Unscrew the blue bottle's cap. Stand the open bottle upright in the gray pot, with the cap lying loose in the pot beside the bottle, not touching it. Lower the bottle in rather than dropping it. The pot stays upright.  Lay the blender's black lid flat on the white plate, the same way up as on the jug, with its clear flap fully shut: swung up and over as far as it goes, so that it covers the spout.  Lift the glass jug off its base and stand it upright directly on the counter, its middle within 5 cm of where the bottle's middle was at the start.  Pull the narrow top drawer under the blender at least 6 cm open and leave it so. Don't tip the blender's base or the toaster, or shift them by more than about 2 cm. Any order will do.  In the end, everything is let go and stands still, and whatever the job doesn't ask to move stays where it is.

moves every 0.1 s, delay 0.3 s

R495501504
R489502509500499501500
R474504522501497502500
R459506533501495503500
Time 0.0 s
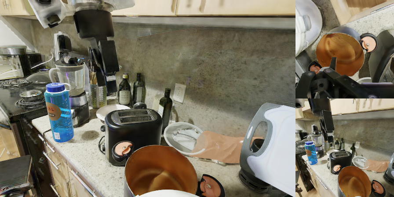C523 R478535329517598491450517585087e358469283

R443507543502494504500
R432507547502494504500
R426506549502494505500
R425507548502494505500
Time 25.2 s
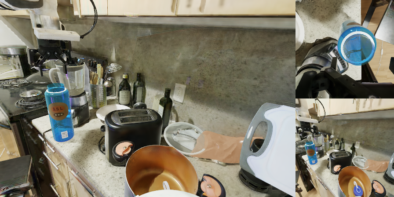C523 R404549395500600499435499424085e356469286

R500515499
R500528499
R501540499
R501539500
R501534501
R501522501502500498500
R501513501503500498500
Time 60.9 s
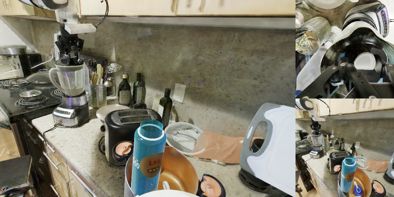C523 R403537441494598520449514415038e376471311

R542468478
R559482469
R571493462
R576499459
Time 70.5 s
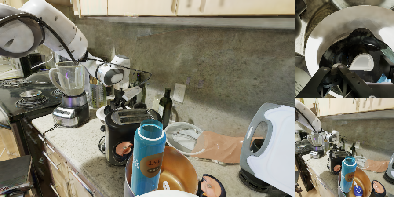C523 R463612449494598520449514415058e410503341

R500492498
R501484496
R500463490
R498445483
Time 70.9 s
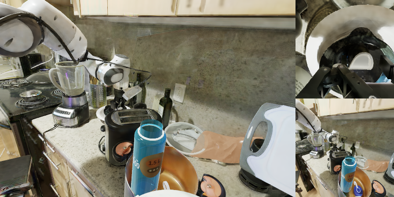C523 R463611449494598520450514415058e410503341

R488433469498494500500
R477428457497487499500
R464430446497481498500
R454434440497478497500
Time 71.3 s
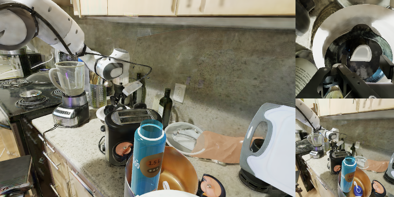C523 R464602448496598521450516415058e407498338

R448437440496476496500
R445437442496475496500
R444434451496475496500
R445431458497475496500
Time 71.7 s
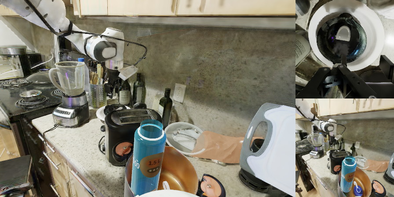C523 R455580437495598519466516407058e398484326

R447429465497475495500
R448427470497475495500
R446433480497475495500
R443439488497475495500
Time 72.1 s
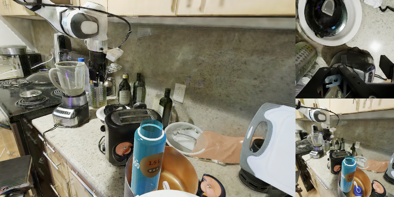C523 R438560425495599514491514401058e385474312

R441453501498482497490
R440463512498489498490
R448476520499495499486
R455484524499499500494
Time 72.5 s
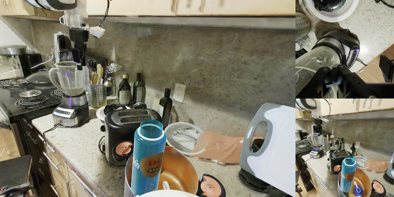C523 R421541419498599511516512402056e373469303

R470491522498501501493
R481493518
R494495515498502501500
R501496513498502501500
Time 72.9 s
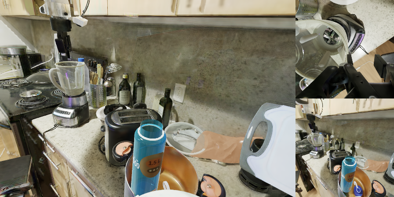C523 R403534423498599512525512404041e369469300

R505496511498502500500
R505496510498503500500
R505495509498503500500
R505495509
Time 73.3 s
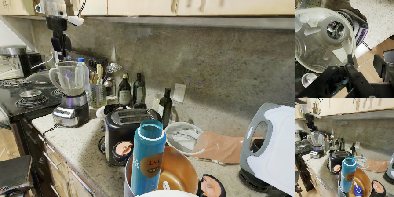C523 R398534425498599511525512404039e369469301

R505494509
R504494508
R503495506
R501496503
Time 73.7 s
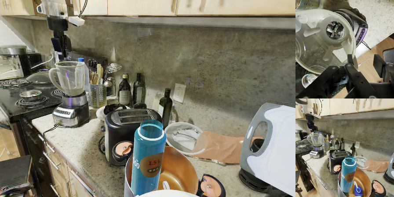C523 R399534425497599510523510403039e370469303

R500497500
R500499498
R500500498
R500500498
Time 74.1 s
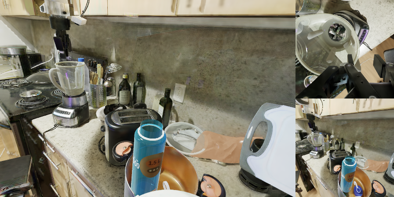C523 R400533428498600509522510403039e371470305

R500500497
R500500497
R500500497
R500500497
R500500497
R500500497
R500501497
R500501498
R500501498
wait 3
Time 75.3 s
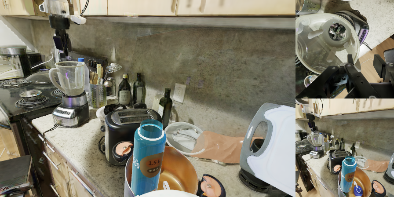C523 R399532428498600510522510403039e371470305

hold
hold
hold
hold
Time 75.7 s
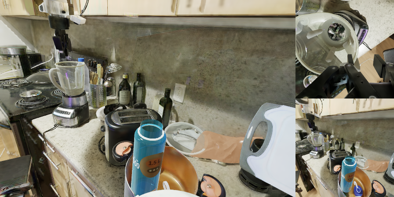C523 R399532427498600509522509403039e371470304

hold
R500507502
R501514503
R502528505
R502539508
R502544510
R501545511
R500537510
R500528510
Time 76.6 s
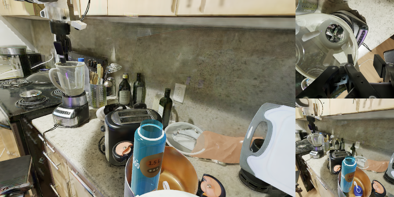C523 R400539427498600509522509403039e371470305

R500516509
R501508509
R501504508
R501503508
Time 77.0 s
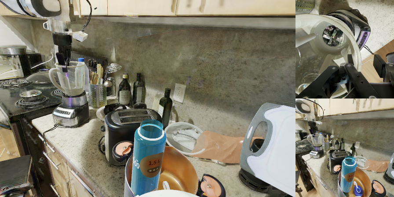C523 R400550427497600508521509403039e372470306

R501503508502499499460
R501503508502499499460
R500503507501499499463
R500502505500499500473
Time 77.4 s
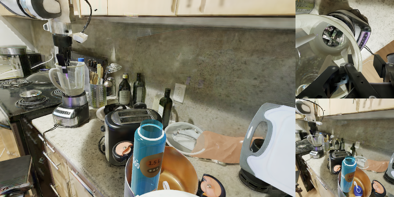C523 R400550428497600509521509403038e372470306

R500501503500500500482
R500501501499500500491
R500501500499500501494
R500501500499500501494
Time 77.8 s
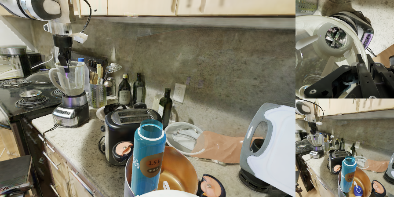C523 R400551429498599510522511403007e372470306

R500501500499500501494
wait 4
R500497500
R500493500
R500482500
R500472500
R500461500
R500451501
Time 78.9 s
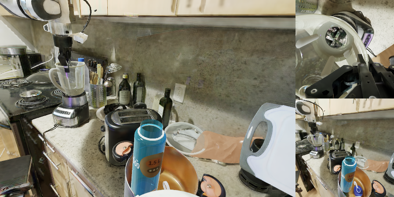C523 R400551429498599510522510403006e372470307

R500446503
R500444503503501499494
R501445500503501499494
R501447497504501499494
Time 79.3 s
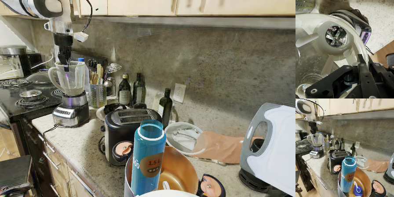C523 R400549429497600507523508403006e373470308

R506454482504501499494
R509459468504501499494
R514463449504501499494
R515466434506501499494
